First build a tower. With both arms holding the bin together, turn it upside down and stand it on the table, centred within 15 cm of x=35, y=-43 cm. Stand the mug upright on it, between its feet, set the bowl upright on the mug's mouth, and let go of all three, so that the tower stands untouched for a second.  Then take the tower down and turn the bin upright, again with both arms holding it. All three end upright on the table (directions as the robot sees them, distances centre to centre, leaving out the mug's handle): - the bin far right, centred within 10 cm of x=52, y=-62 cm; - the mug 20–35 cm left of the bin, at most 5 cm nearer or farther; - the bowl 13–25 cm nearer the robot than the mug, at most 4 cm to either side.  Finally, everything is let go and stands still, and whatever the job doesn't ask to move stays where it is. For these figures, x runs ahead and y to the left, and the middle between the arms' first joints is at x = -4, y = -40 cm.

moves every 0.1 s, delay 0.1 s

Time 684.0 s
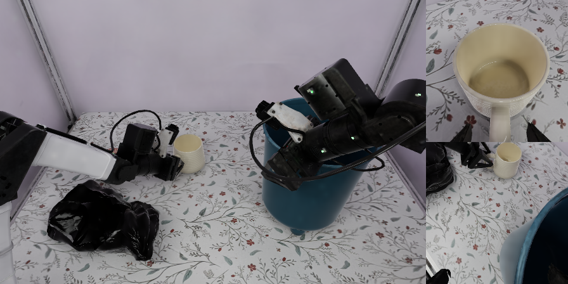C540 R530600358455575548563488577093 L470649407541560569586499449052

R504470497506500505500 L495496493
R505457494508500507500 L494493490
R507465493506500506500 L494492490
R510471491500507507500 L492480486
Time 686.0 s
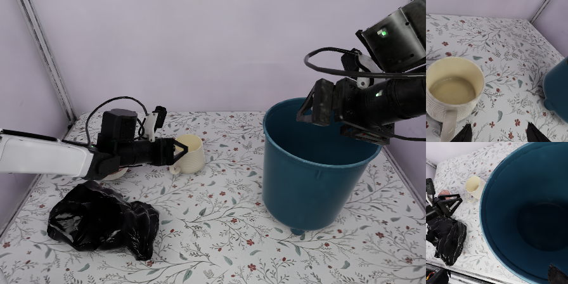C540 R547577355463571560591542506093 L476627398569543558572457446052

R533503488484522517500 L533486491488509482500
R534506489484521518500 L532489491487509483500
R533508489484520518500 L532489492487509483500
R533510490484519519500 L532489492487509484500
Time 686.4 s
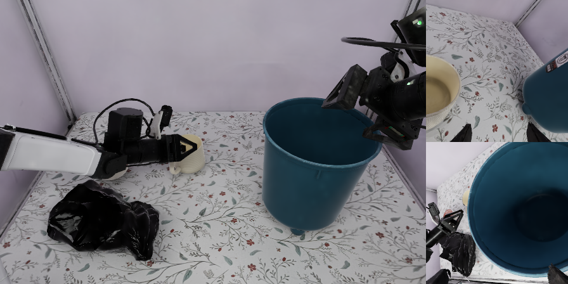C540 R557575355466571562581555482093 L483626397577538550563442448052

R532515490484518519500 L532490491487509484500
R531518492483517519500 L531491491486509485500
R529520493483516520500 L530491491486509485500
R527519495484515521500 L529492491485509486500
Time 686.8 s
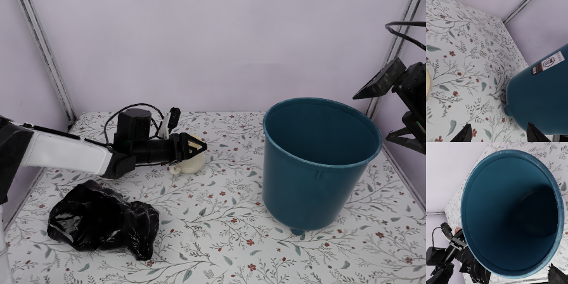C540 R570575357468570563564565460093 L490627397584534542552429453052

R525521495484514522500 L529493491485509486500
R523522496484512524500 L529494490485509487500
R521523496485511525500 L529494490485509487500
R519525497485510526500 L528494490484510488500
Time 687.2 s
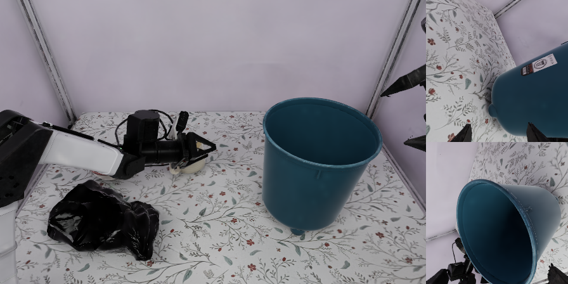C540 R582579360469571563541570441093 L496628396590529534541418461052

R515525498486509527500 L527494490484510488500
R511526499486508529500 L526494491484510488500
R509529501486507530500 L525495489484510488500
R505533503486506531500 L525495489483510489500
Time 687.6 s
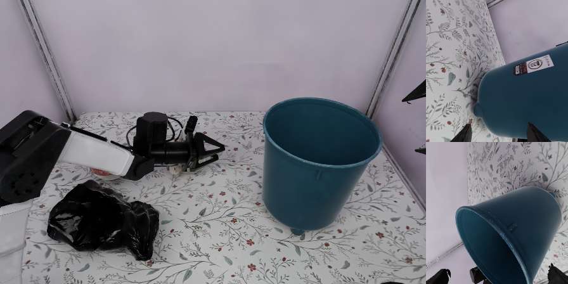C540 R592584362465571561517569430093 L503629396594524525531409471052

R501534504486506531500 L525494489483510490500
R495534504487505532500 L525493489483510490500
R492533505488505532500 L524494488484510490500
R489535505487504532500 L523496488483511491500
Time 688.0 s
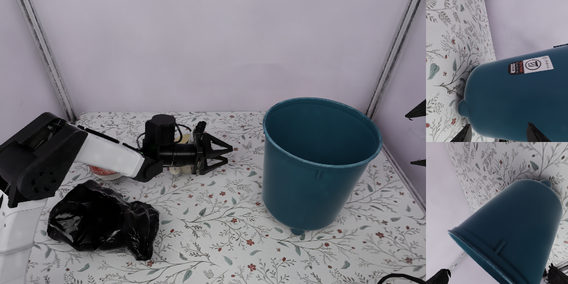C540 R596595364454569556494560420093 L508630395597519517521404484052

R486536504487503532500 L522496488483511491500
R482538504486502532500 L521495488483511491500
R480539502485502532500 L520494487483511491500
R478539502484501531500 L519495486483511492500
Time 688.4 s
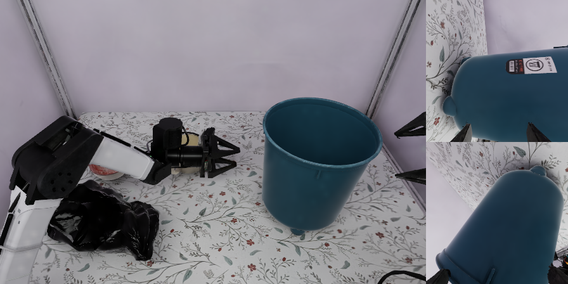C540 R594608366440564549478546414093 L514632394599513508513401497052

R477538501483501530500 L519495487483511493500
R480525499487500524500 L514494488487510494500
R481521498488500523500 L512494489488509495500
R480517497489499521500 L511494489490509496500
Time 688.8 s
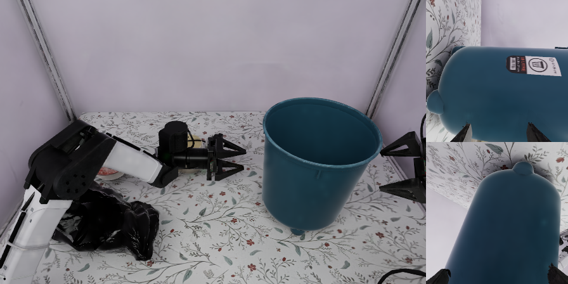C540 R592620368430558541469528409093 L518632393600507500507401510052

R479520495487499521500 L511495490490508496500
R480517493487499519500 L510496490492508497500
R482512493489499517500 L509497490492507497500
R483508492490499516500 L508497491493507498500
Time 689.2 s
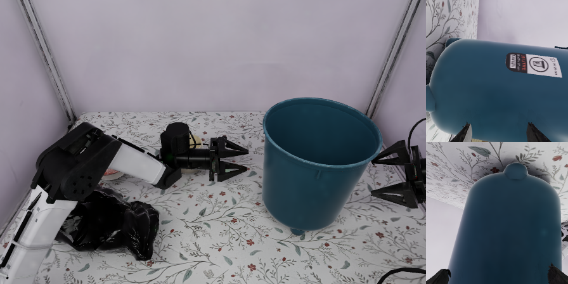C540 R590626370424554536468517407093 L519632392600503496504402518052

R484508492490499516500 L508496491493507498500
R484508491490499515500 L508497491494506498500
R484506490490500515500 L508497491494506498500
R484505490491499514500 L507498492495506499500
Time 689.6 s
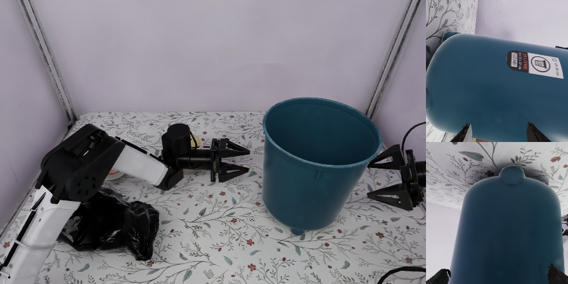C540 R589630370421552533468511406093 L520632391600501493502403522052

R484505490490499514500 L507498492495506499500
R485503490491500513500 L506497493496505499500
R486500490493500512500 L506497493497505499500
R487496490494500511500 L505498494497504500500
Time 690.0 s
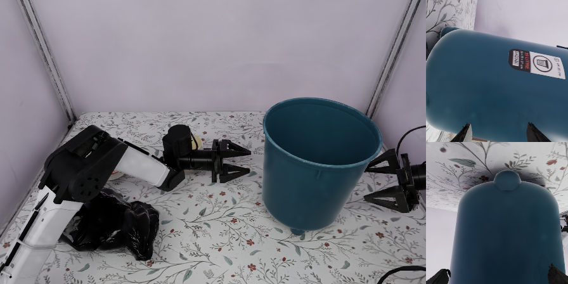C540 R588632371419551530469506405093 L521632391600499491502403526052

R487495489494500511500 L505498494498504500500
R487496489494500511500 L505498494498503500500
R487495489494500511500 L505498494498504500500
R489496490495501510500 L505498495499503500500
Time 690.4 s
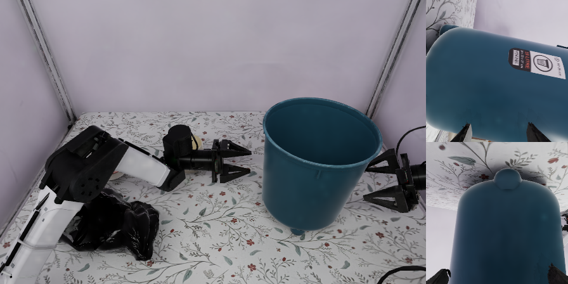C540 R587632370418549530469506405093 L521632391599499490501404527052

R492496492495501508500 L503500496
R495497494496501505500 L501502498
R498497497498500503500 L499503500
R499499499 L499502501
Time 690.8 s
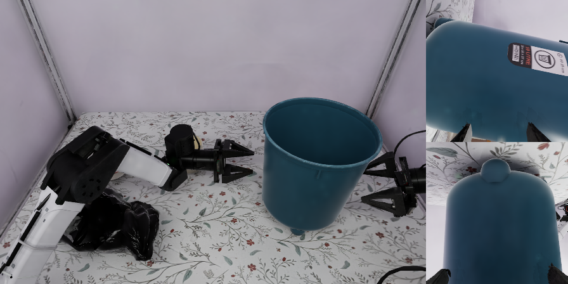C540 R585631368415544528469500405093 L523631389599498487502404527052

L499502501
L499502501
L499503501
L499502501
L499502501
L499502501
L499502501
L499502501
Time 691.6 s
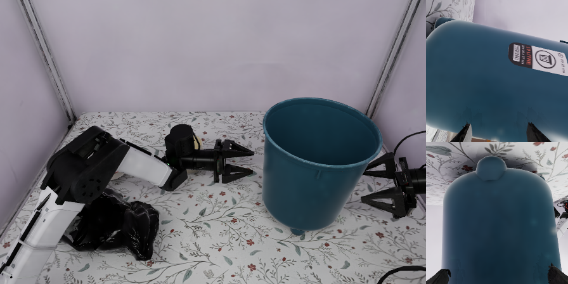C540 R585631368414543528468498405093 L523631389599498487502404527052

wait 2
R496500501 L505502498
R490501502 L510502495500501500500
R486501503 L514502493501502499500
R484501502 L519500491502502499500
R486498503502502500500 L520496490502503498500
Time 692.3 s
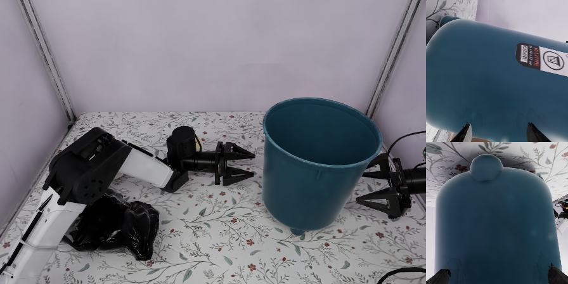C540 R581632368413543525470496405093 L524634388599499486503404528052

R487496504503503500500 L519493491503502498500
R490494504503502501500 L516492491503502498500
R492492503503501502500 L513494490502502498500
R492491501503500503500 L513494487502503498500
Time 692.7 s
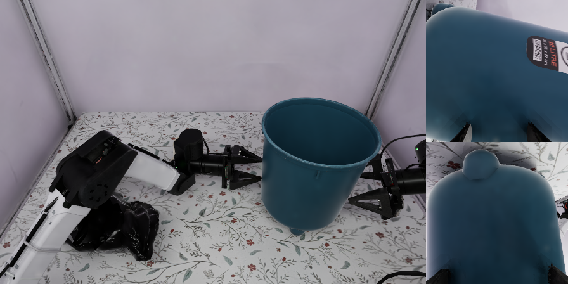C540 R578633368414544526469496405093 L528634385598499483504404527052

R491489500504499504500 L516494483502504498500
R489488498505498505500 L518493479502505498500
R488487498505497506500 L519493476502506498500
R488487498505497506500 L519493476502506498500
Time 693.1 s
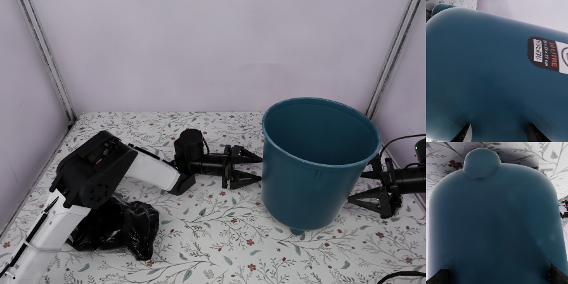C540 R578633369414544527468496405094 L528634385599499483503404527052

R488487498505497506500 L519493476502506498500
R488487498505497506500 L519493476502506498500
R488487498505497506500 L519493476503506498500
R484486496506497507500 L515484475502506499500
R480484494507496509500 L511475474501506500500
R476474492508495510500 L506462473500506500500
R471463491508494510500 L501449472500506500500
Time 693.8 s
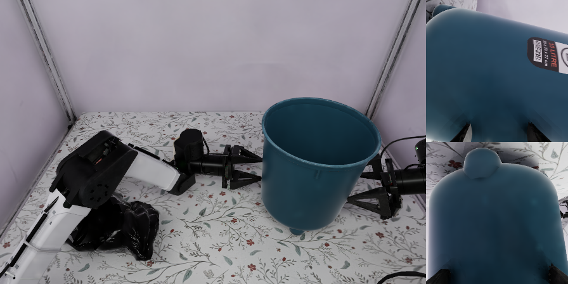C540 R577633369414543528467496406094 L528634385599499483504404528052

R469445490508493509500 L499439469502506498500
R469430489509493509500 L499432467505506496500
R474439490508493508500 L503444469505506496500
R478454492506494509500 L508460471504506497500
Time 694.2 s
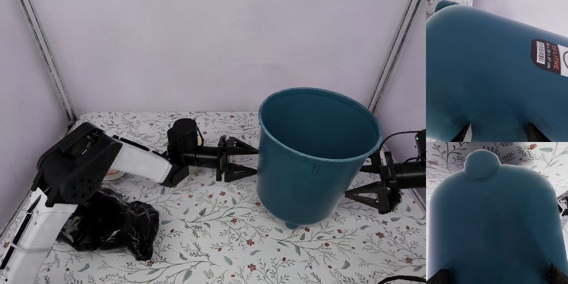C540 R574624368414543529468499405094 L524624384599500484505405529052

R481471492504494509500 L512476472502506498500
R482479492503494509500 L513483472502506498500
R483479493504493509500 L513483472502506498500
R483479494505493508500 L513482472503506498500
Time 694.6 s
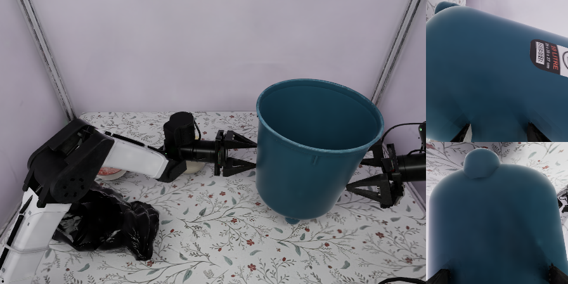C540 R573620367414542529468499405094 L523620384599500484504404529052

R483479494506493508500 L513482473503506498500
R483478495506493508500 L513481473503506498500
R484478495507493508500 L513481473503506498500
R481473494514493506500 L509474472510507495500
R478468493521492503500 L506466470517507493500
R475465490528491500500 L502459469524508491500
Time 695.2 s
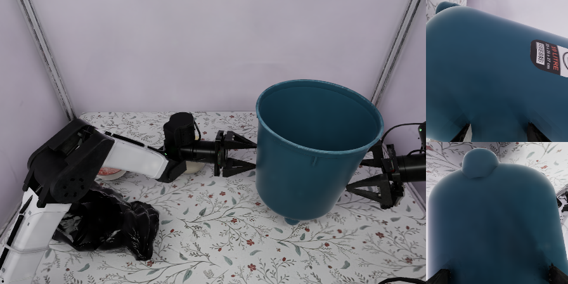C540 R573620367414543529468499405094 L523620384599500484505404529052

R473463488532490499500 L500452467530508489500
R473463489534489500500 L500449467533508488500
R473465490534488500500 L500452468534506488500
R475468491535487500500 L501458469534505488500
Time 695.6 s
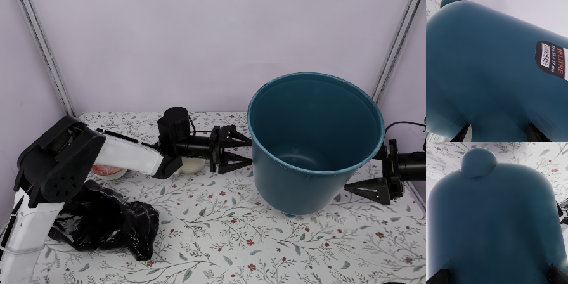C540 R570614365417542537470522407094 L520615381598499480501400509052

R476468492536486499500 L502463470533504489500
R478471492537486499500 L503467471534504489500
R479471492538485499500 L504469472535504489500
R479473491539484499500 L504471473536503489500
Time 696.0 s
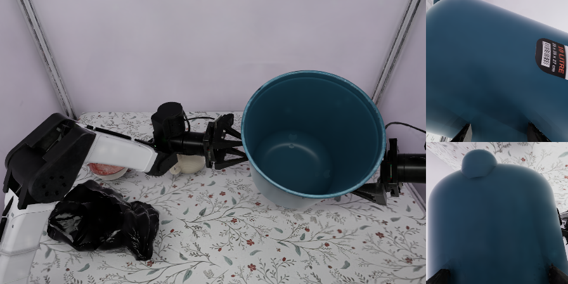C540 R568612364418538543475544414094 L517611379597499478495401485052

R479472491540483499500 L504471473536503489500
R479471490540482499500 L503471473537502490500
R478469489540482500500 L503470474538502490500
R478468487540481501500 L503469474539502490500
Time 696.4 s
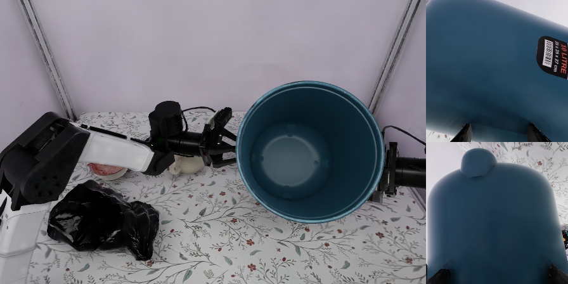C540 R566611364418532547482564426094 L516610376597500477491408461052

R477467486540480501500 L502469474539502490500
R477468485540479501500 L502471474540502490500
R477470485540480501500 L501472474540502491500
R478474486539480501500 L502474475540502491500
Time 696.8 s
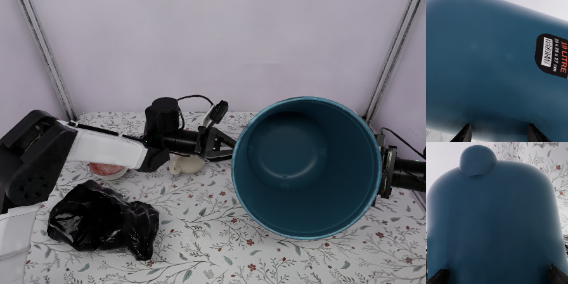C540 R565610364415522548488580442094 L513609374597504478489423437052

R478476487539481500500 L502475476539503492500
R478477488539482500500 L501475477539503492500
R477478488540483499500 L501475477539504493500
R477477486541483498500 L500475477540504493500
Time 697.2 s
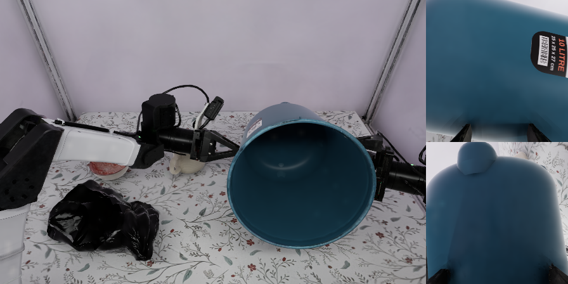C540 R562611365412512546492592461094 L511608373598508480488444418052

R477475486542484498500 L500473477540505493500
R476474485542485497500 L500471478540507492500
R476474484542487497500 L500471478540508492500
R477474484542489496500 L500469479540509492500
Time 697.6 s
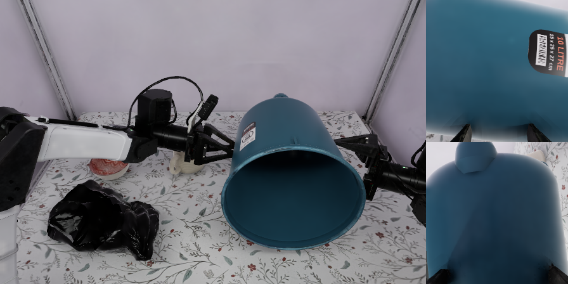C540 R559610366410503543495598483094 L508607373598513483487468406052

R477474485543490496500 L501466480540510492500
R477472487543492495500 L502463482540510491500
R478472489543493495500 L502461483540511490500
R477471489544494495500 L501462482540512490500
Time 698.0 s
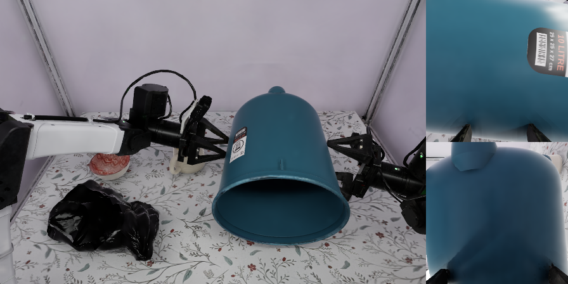C540 R556609366408497538500600508094 L504607374597517484484495401052

R476471491544495495500 L501462482540512490500
R475469493544496494500 L500463482541513490500
R475467495544496494500 L500462481541513489500
R474466496544497493500 L500461481541514489500
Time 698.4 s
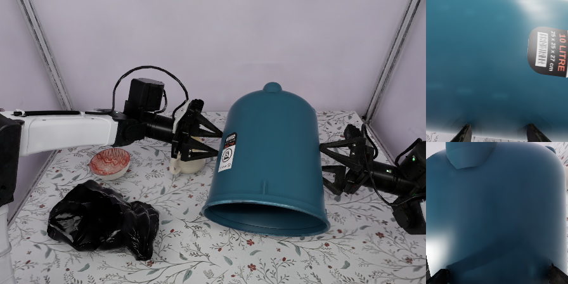C540 R551609366406493534505594533094 L500606376597520484480522405052

R474469497542498492500 L501464480540514488500
R475469495542499491500 L501466478539515488500
R475470494541499491500 L502469477537515488500
R476467492541500491500 L503470475536515488500
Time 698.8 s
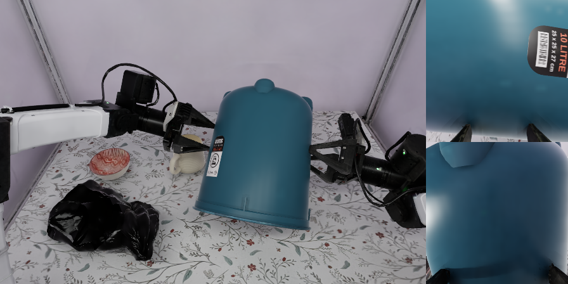C540 R546607367405493530513581558094 L496604379597522486477549416052

R477463491542500491500 L503469474535515488500
R478464491542500491500 L503472472535515487500
R478466491542500490500 L502478471534515487500
R478473491542500490500 L502486470534515487500
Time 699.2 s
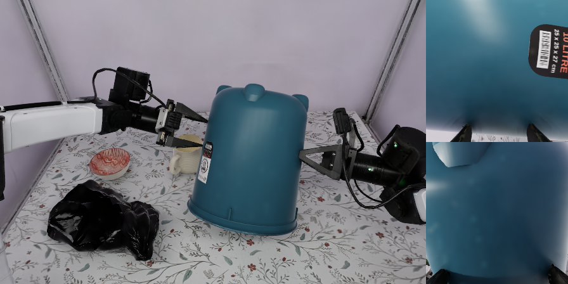C540 R542606367405497530522562575094 L492603380597522489477571433052

R478477492541500489500 L502492471533514487500
R480481493542500489500 L504496471533514486500
R481481494543501490500 L504497471533514485500
R483486495544500490500 L506500471534513485500
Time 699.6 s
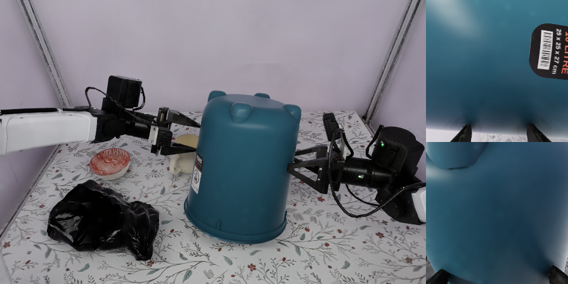C540 R538611366404505529528542586094 L488608381598520492479585453052

R484491494544500490500 L507504471534513485500
R486499495538499494500 L509513472526513488500
R487506496531499497500 L511521474518514491500
R489501498525499501500 L513519476511514494500
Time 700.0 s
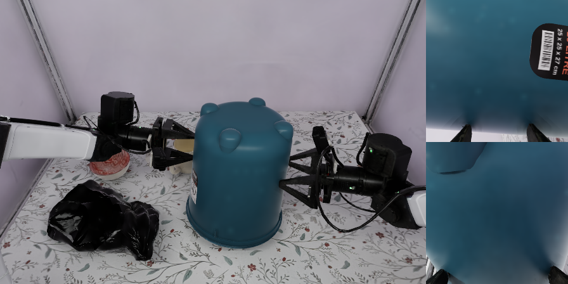C540 R536618365405512530532518593094 L486615380599515496485595474052

R490497498522499503500 L514517477508513494500
R491489497522498505500 L513511474507513494500
R491483496520497506500 L513504473506513494500
R491487496517497506500 L514508473504513495500
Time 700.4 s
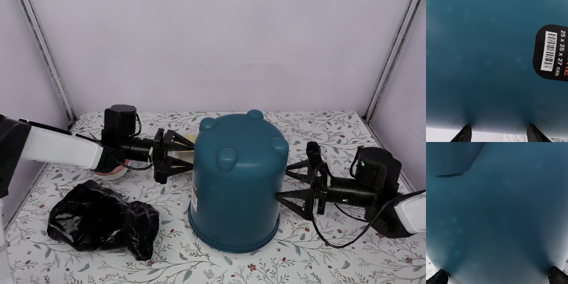C540 R535625365406512532533511594094 L486622381599513495486597480052

R492491495515497505500 L514512473502512497500
R492494495513497504500 L514515473501512497500
R492494494511497504500 L515514472500512498500
R493496493508498503500 L515516471498511500500
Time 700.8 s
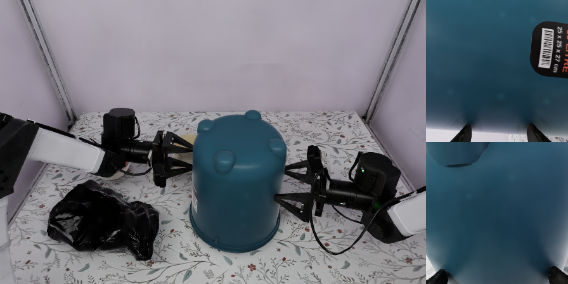C540 R535626366406508533533505594094 L485624382599511495489598485052

R493498492506498502500 L515517470496511501500
R493501492504497501500 L515519470495511502500
R493504492503497501500 L515522470494510502500
R493507492502497500500 L515525470493510503500
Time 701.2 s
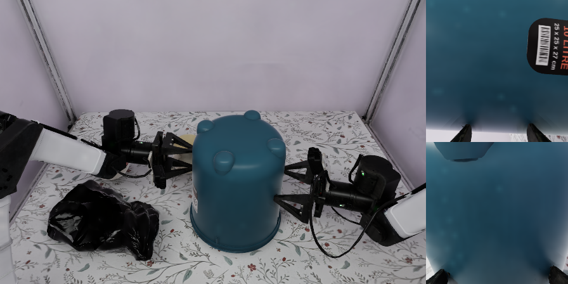C540 R535626366406505533533502594094 L485624382599510495490599487052

R493508492 L515526470493510503500
R494508492 L515525469492510503500
R494507492 L515523469492510503500
R494507492499497499500 L515522469492510504500
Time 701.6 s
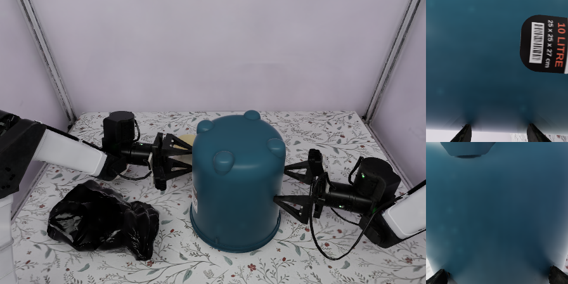C540 R535627366406504533533500594095 L485626382599509495491599488052

R494507492499497499500 L515521469491510504500
R494507492499497499500 L515521469491510504500
R494507492499498499500 L515520469492510503500
R494507492499498499500 L515520469492510503500
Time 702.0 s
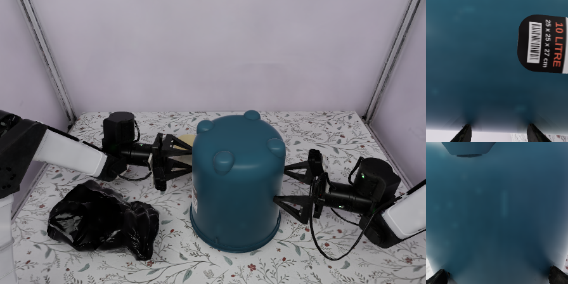C540 R535627366406504533533500594095 L485626382599509495491599488052

R494507492498498499500 L515520469492510504500
R497499494 L509515482491504505494
R500491496499499500500 L503509495490498506494
R500491496 L504508495490498506500
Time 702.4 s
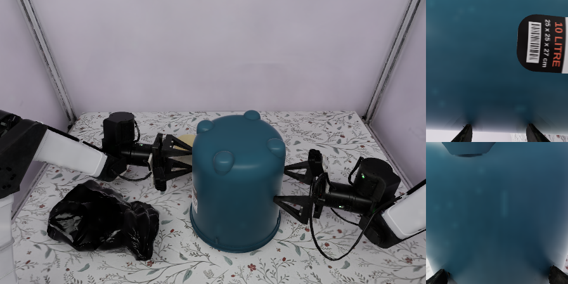C540 R535627366406504533533501594095 L485626382599509495490599487049

R507487494 L495495498492499505500
R514483493 L485480502496500503500
R516482493503499502500 L483473503
R524481490503500502500 L476460507500499500500
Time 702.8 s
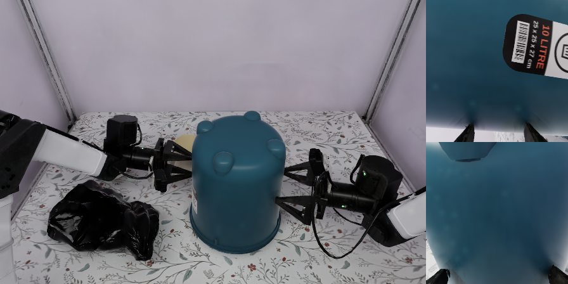C540 R536626364405506531531503595095 L484630382599515496484596476047

R529484489 L472456507500498500500
R524487491 L474461504494494503500
R514489494503501501500 L478467501490490506500
R505495496 L484476499486487507500
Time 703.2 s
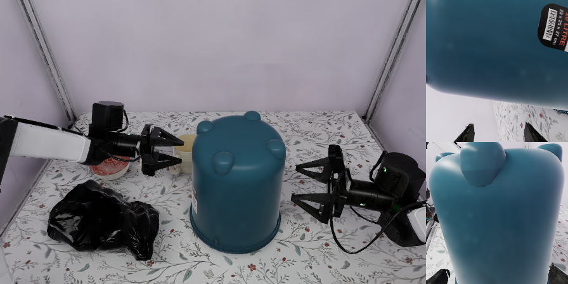C540 R543621362405504531531503595095 L476621386599517501484595473047

R504499498 L487484502484484508500
R504497499 L488492505481481508500
R504496500503502500500 L488497507480479508500
R503495501503502500500 L488500506479478507500
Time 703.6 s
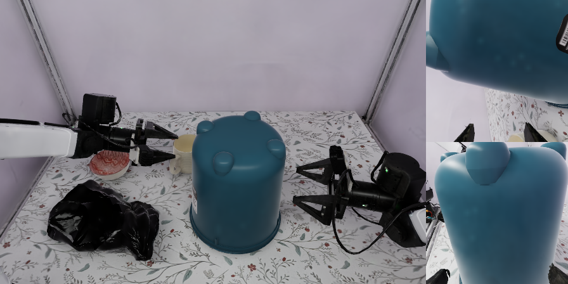C540 R543622361405505530530504595095 L473618386596525512482589458047

R503494502504502501500 L489503505479478506500
R502496502503502500500 L489505504478477504500
R502499502 L491506504478477503500
R501498502 L493505503479477502500
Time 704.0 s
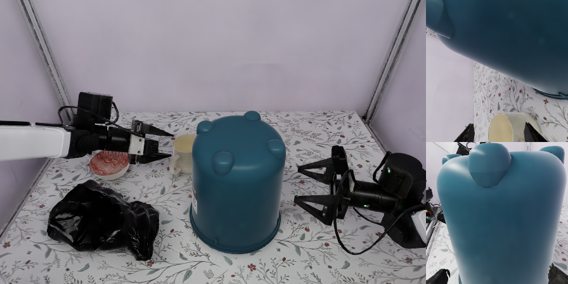C540 R544621361405504530530503595095 L470619389590534526487579439047

R500498502 L494502503480477501500
R500498501 L493502503481477500500
R500498501 L492501503481476499500
R500498501 L492502503481476498500
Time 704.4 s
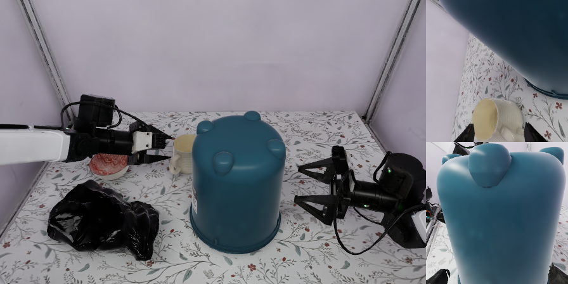C540 R544621361405504531531502595094 L469622390583542536500565424047

L492503503482475497500
L491503503482475496500
L490504503483475495500
L490503503484475494500
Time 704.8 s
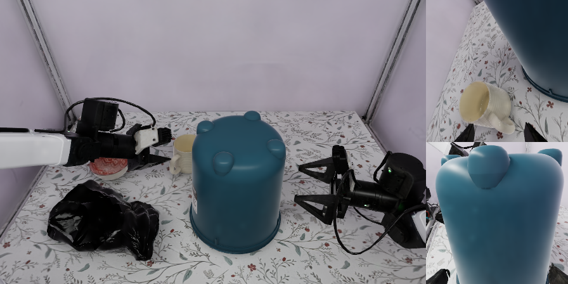C540 R544621361405504531531501595094 L467626392574549545518551416047

L490504502485475493500
L490504501486475492500
L490503502487475491500
L491502503489474491500
